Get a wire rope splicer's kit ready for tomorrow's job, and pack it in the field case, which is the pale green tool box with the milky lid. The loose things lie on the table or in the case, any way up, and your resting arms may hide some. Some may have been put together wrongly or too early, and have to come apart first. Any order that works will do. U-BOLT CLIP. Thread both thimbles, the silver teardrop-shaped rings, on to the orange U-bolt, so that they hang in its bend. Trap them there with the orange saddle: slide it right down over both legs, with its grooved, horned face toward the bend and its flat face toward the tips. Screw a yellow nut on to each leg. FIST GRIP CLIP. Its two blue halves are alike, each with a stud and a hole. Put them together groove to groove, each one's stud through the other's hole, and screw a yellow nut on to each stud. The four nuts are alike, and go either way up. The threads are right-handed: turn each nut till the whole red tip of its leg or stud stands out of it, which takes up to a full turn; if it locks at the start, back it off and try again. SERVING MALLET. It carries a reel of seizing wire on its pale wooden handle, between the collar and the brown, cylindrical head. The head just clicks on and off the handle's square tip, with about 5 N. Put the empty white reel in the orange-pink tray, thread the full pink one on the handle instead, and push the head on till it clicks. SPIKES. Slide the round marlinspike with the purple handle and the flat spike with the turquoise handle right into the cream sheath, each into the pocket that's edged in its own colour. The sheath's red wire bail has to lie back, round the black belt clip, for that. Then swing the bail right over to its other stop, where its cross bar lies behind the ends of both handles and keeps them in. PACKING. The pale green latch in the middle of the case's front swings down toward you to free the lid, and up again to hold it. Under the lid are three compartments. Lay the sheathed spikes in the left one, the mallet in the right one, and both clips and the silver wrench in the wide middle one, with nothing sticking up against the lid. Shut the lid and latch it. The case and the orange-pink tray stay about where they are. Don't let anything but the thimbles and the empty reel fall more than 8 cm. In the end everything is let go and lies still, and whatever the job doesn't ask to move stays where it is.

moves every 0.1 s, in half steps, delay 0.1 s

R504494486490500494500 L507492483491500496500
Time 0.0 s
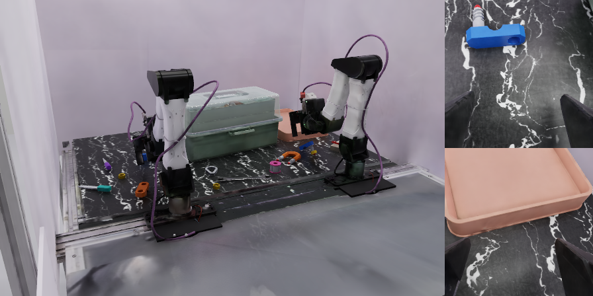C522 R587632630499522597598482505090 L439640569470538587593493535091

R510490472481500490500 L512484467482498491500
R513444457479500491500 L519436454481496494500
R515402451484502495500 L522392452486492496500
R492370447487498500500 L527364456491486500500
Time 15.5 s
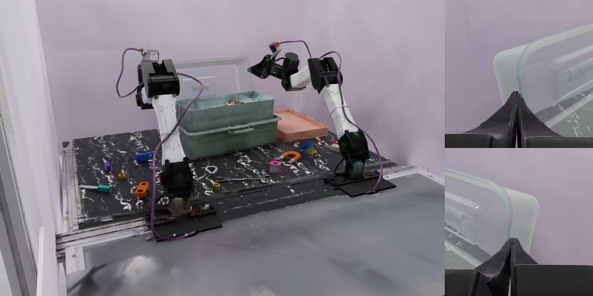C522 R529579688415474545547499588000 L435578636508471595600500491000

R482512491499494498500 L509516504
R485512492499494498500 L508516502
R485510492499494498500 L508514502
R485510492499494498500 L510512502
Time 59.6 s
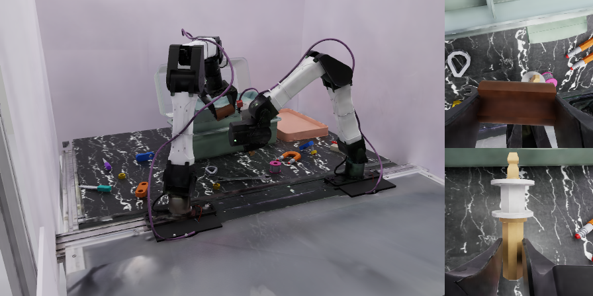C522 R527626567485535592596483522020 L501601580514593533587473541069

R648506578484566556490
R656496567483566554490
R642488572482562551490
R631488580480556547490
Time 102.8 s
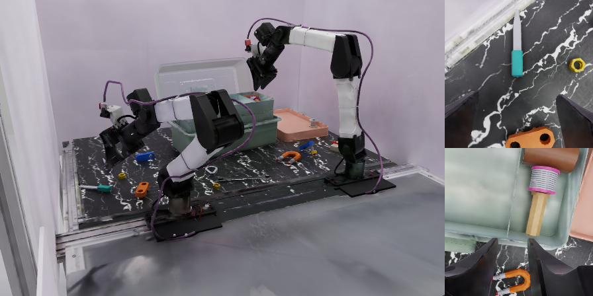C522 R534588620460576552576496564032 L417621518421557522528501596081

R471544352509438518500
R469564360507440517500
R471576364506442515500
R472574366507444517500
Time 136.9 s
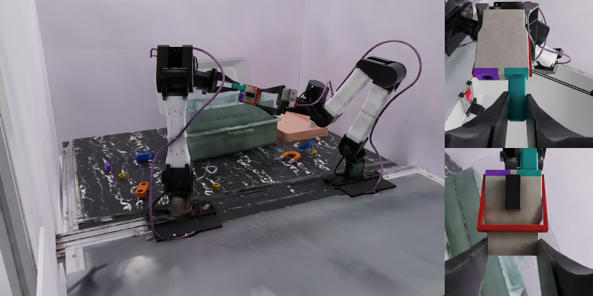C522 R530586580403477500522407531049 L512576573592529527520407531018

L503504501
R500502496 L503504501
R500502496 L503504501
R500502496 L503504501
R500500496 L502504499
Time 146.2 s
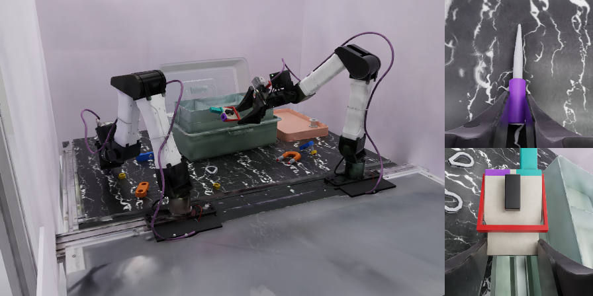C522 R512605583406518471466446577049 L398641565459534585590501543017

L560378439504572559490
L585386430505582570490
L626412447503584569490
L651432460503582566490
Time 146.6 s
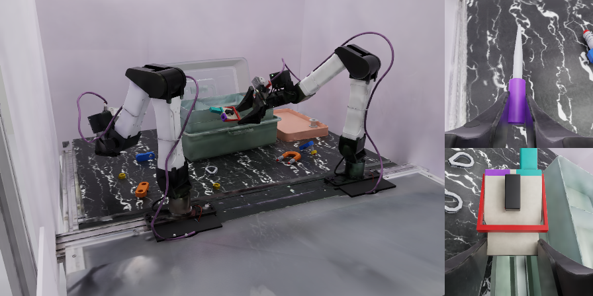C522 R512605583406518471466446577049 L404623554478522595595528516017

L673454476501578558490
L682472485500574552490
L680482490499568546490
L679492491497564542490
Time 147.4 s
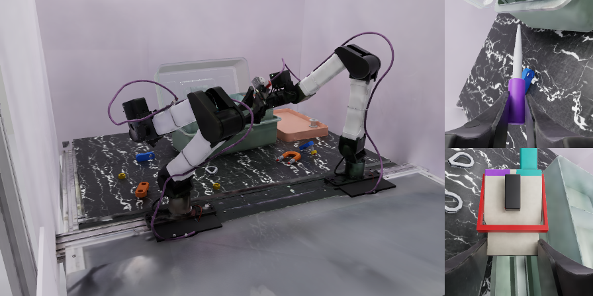C522 R512605583406518471466446577049 L450609551527519594560573468017

L631456508497552549490
L625446513498552551490
L595450513497544545490
L572452512498536539490
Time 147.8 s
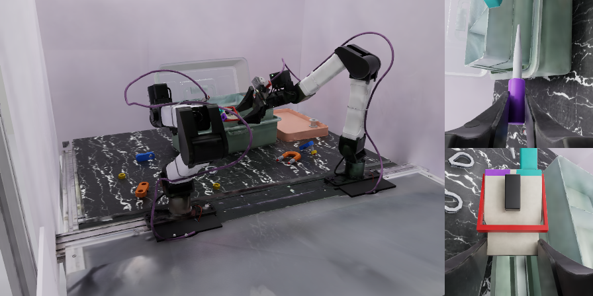C522 R512605583406518471466446577049 L478598554555527579523586455017

L535466506500522530490
L515476503501512522490
L505488497499506514490
L503492496498504510490
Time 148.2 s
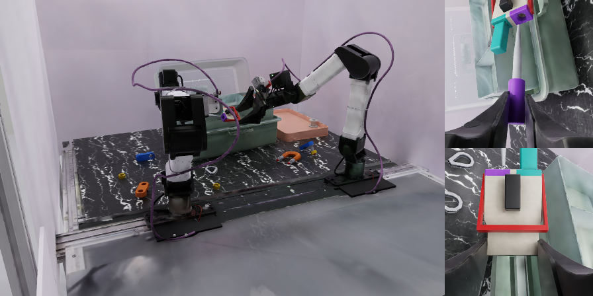C522 R512605583406518471466446577049 L482595555559534573509587452017

L499490498501502506490
L499488498
L499486498
L499486498
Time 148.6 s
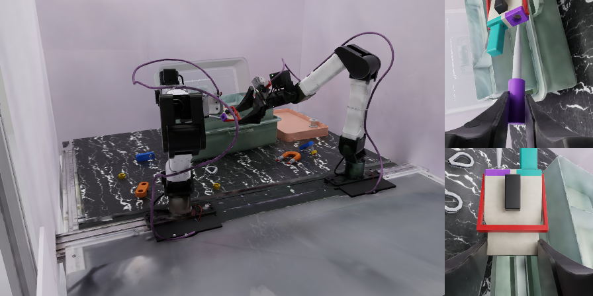C522 R512605583406518471466446577049 L482595555559535573507587452017

L499488498
L500492500
hold
hold
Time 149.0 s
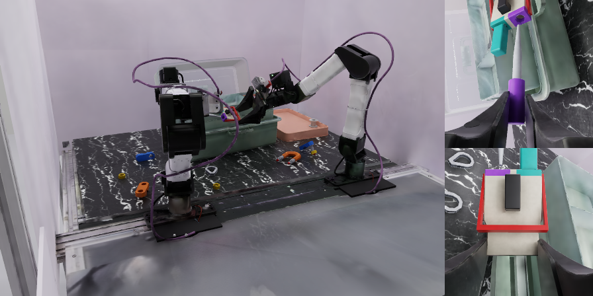C522 R512605583406518471466446577049 L482594555558536573506588452017

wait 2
L505502504
L509506509499500498490
L515510510
L514512513496500497490
L507506510
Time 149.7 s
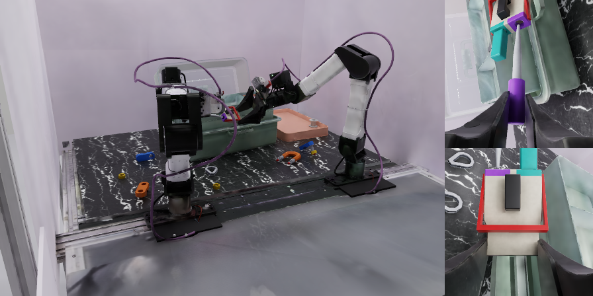C522 R512605583406518471466446577049 L485594555559536572504588453017

L502506508498498496490
L498500505
L499498503
L499496503
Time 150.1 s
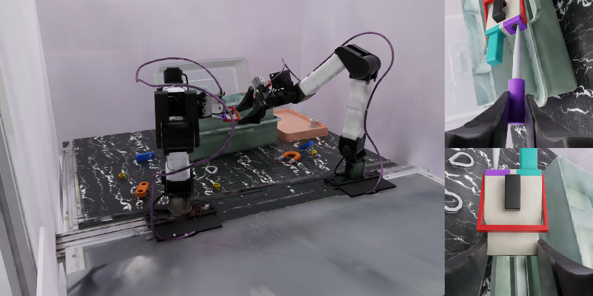C522 R512605583406518471466446577049 L485595556559537571505587450017

L499498503
L499496503
hold
L503504505
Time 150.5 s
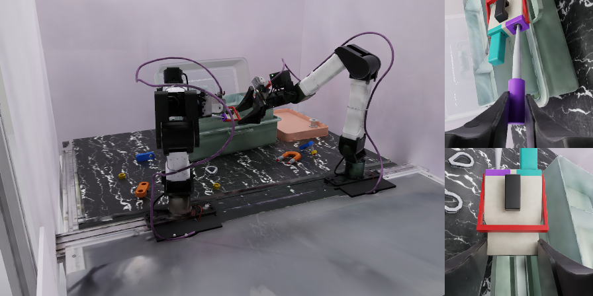C522 R512605583406518471466446577049 L485595556559536572506587451017

L505512509499496498490
L510516510
L514516513
L511516512
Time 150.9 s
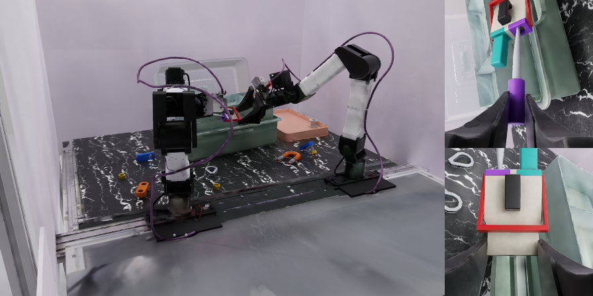C522 R512605583406518471466446577049 L486595557559535572507587452017

L511516512498500501490
L507512510
L504506507
L502506504
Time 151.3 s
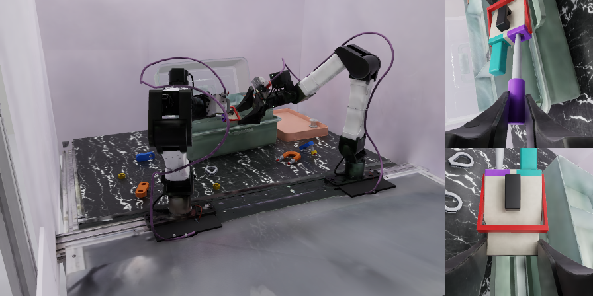C522 R512605583406518471466446577049 L488596559559536572506587451017

L501506502
L501506502
L499506503
L499504503
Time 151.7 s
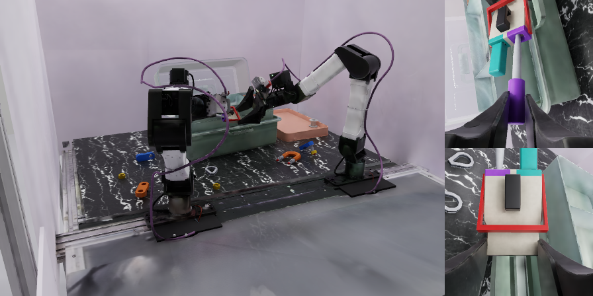C522 R512605583406518471466446577049 L488596559559536572507587451017

L499504503
L500504500
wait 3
L503500510503498501490
L507498521505494502490
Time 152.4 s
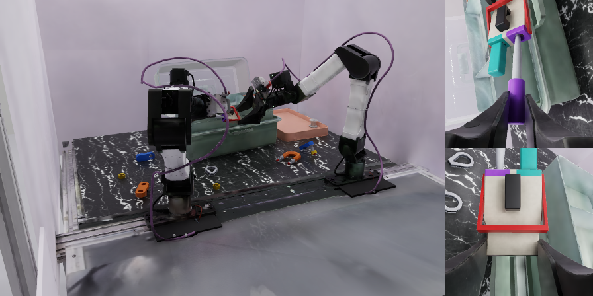C522 R512605583406518471466446577049 L488596559559536572506587451017

L514502526504494500490
L518504529504494500490
L518502529504494498490
L519502526504494498490
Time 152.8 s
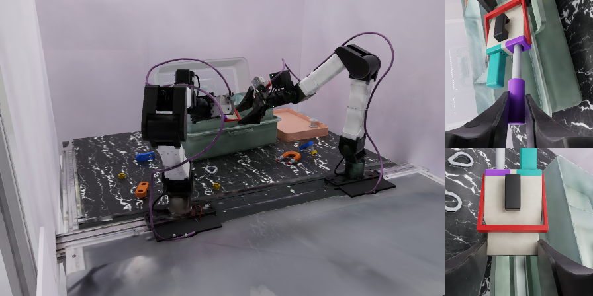C522 R512605583406518471466445577049 L492598562559537572505587451017

L519502526505494497490
L519500526505494497490
L519502528505496497490
L521502527504496498490
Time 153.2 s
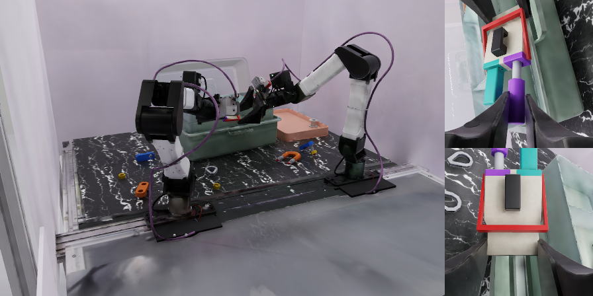C522 R512605583406518471466445577049 L496599565559536572506587451017

L519500524
L517500520
L510500510502498499490
L506502503499500498490
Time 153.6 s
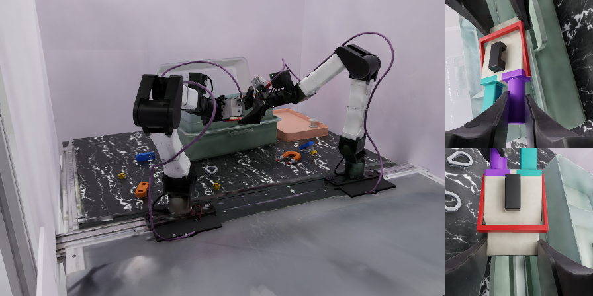C522 R512605584406518471466445577049 L499601568558537573506587452017

L504502500
L504500500
L504502500
L504500500
L504500500
L504500500
L504500500
L504500500
L504500500
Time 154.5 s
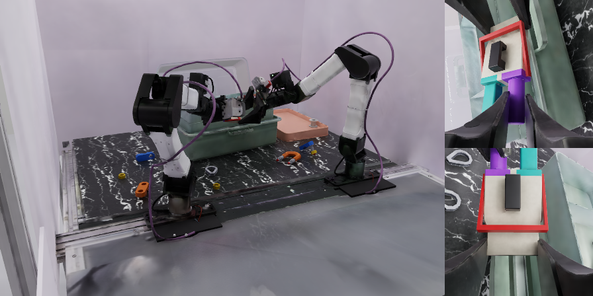C522 R512605584406518472466446577049 L499601568558537573506587451017

L504498500
L504500498
L504500498
L504500498
L504496503502502499490
L505494504
L505498502502502499506
L506500499
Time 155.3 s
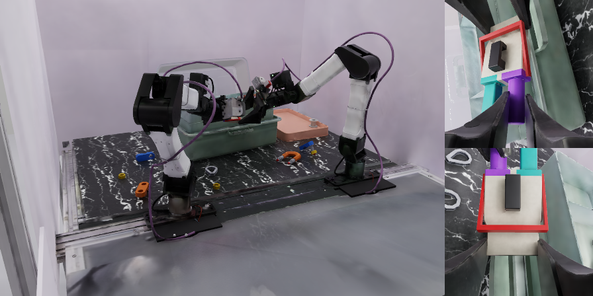C522 R513605584406518472467446577049 L499601568558536573506587451017

R498500496 L506500499500502500514
R498498496 L506500499500502500507
L504500498500502500505
hold
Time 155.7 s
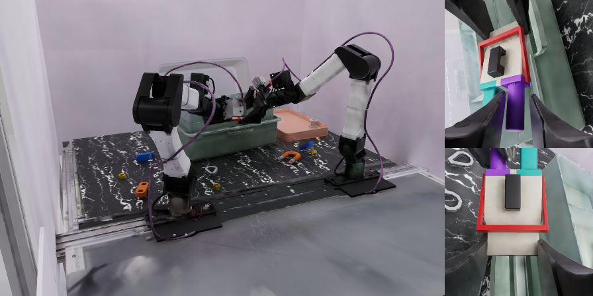C522 R512605583406517470465446576049 L501601568560536571506587451024

R500502504 L494498501
R501502506 L494498501
R501502506 L496498500
R501502506 L494498501
R500502504 L496498500
R500504504 L478492480
R500502504 L462488459498498501500
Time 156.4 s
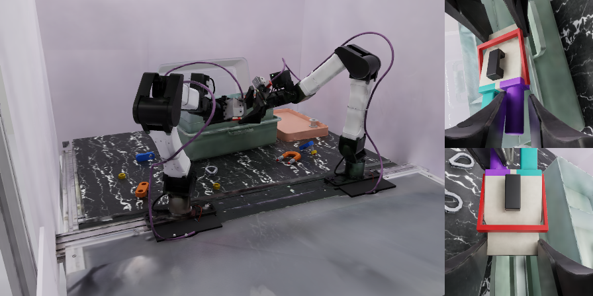C522 R512605583406517470466445576049 L501601568560536571506587451024

R500502504 L452474448499498503500
L453474446499500503500
R503504501 L466480457500502504500
R502504499 L474482468500502504500
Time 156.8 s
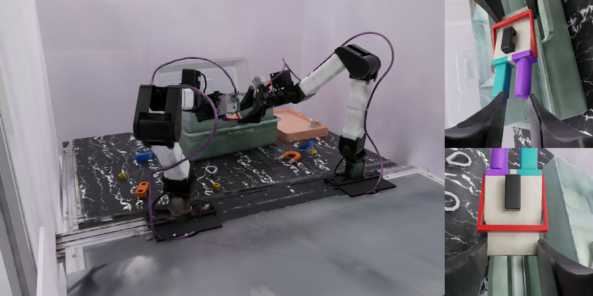C522 R512604584406517471467445576049 L494595562558533575508589455024

R502504499 L485486481499500503500
R502504499 L489492492498498501500
R506490511499510503490 L485526506485486490500
R510476524500518509490 L476558515472474481500
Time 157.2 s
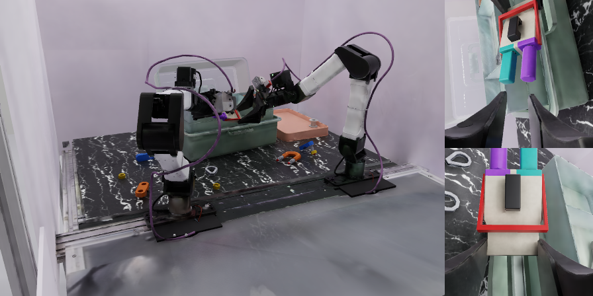C522 R512604584406517472467445577049 L491592559557532576509589456024

R510466531498526513490 L477562528469462462495
R507454535496530518490 L481560537471454450495
R494450523493528522490 L489540551476446429493
R483452511492524523490 L493512560486440414500
